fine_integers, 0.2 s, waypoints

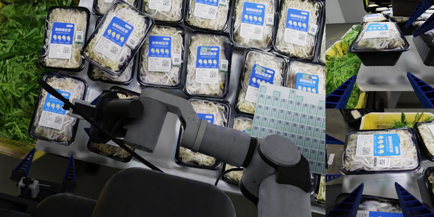R 262 210 77, 1 64 -77, 100 0 0, 66. L 144 293 27, 96 3 -26, 4 -100 0, 103. Camera 143 -12 1122, 17 4 -98, 21 -98 0
26192,21005,7702,-18189,-18165,-6685,6583,14431,29304,2728,-24778,-450,-18982,10266

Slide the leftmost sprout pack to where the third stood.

26068,21190,7205,-18173,-18189,-6665,6576,14431,29303,2728,-24774,-454,-18974,10339
